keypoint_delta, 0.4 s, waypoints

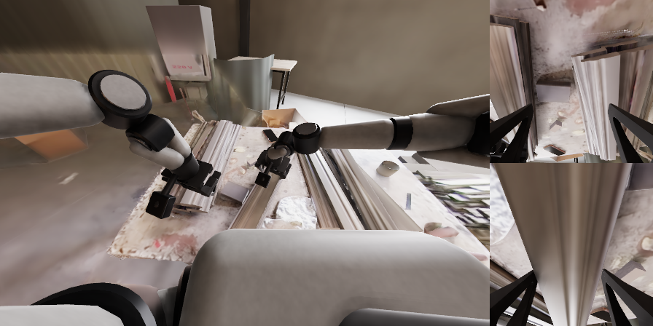R 110 427 358, 8 98 16, -87 -1 49, 75. L -129 326 223, 5 99 14, -93 -1 35, 89. Base. Camera 510, 0 72 70, 100 0 0

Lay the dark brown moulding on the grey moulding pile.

R497518498491499504516502490 L500500500496500502504500499 B500500500
